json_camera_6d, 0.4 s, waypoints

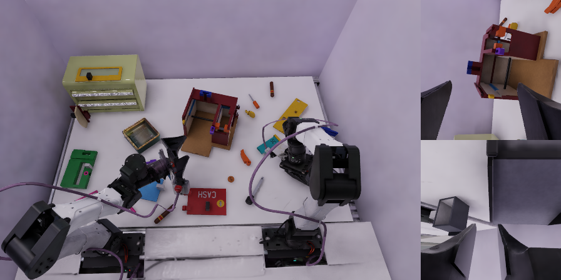R 355 139 960, 25 68 69, 62 -66 43, 29. L -84 31 874, 86 -38 34, 6 74 67, 87. Camera 958, 1 -51 -86
{"right": {"position": [0.355, 0.139, 0.960], "rotation": [-0.745, -0.318, 0.586, 0.617, -0.661, 0.426], "gripper": 0.029}, "left": {"position": [-0.084, 0.031, 0.874], "rotation": [0.506, 0.552, -0.663, 0.062, 0.744, 0.666], "gripper": 0.087}}

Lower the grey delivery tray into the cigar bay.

{"right": {"position": [0.360, 0.146, 0.978], "rotation": [-0.745, -0.334, 0.577, 0.619, -0.671, 0.410], "gripper": 0.028}, "left": {"position": [-0.084, 0.031, 0.874], "rotation": [0.506, 0.552, -0.663, 0.062, 0.744, 0.666], "gripper": 0.087}}
